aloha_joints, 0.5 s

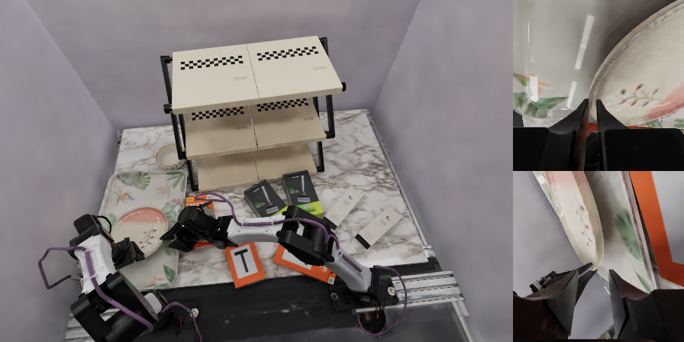R joints 67 132 95 2 1 100, 218 287 72, 32 74 -59, -40 -45 -79, 33. L joints 35 70 42 -56 3 -74, 176 383 59, 9 2 -100, 94 33 10, 8. Camera -140 20 962, 55 -4 -83, -10 -99 -2
[0.612, 1.228, 0.740, -0.985, 0.046, -1.292, 0.09, 1.167, 2.309, 1.653, 0.028, 0.010, 1.754, 0.40]

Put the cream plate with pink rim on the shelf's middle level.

[0.604, 1.215, 0.775, -1.023, 0.052, -1.302, 0.00, 1.167, 2.309, 1.653, 0.028, 0.010, 1.754, 0.39]
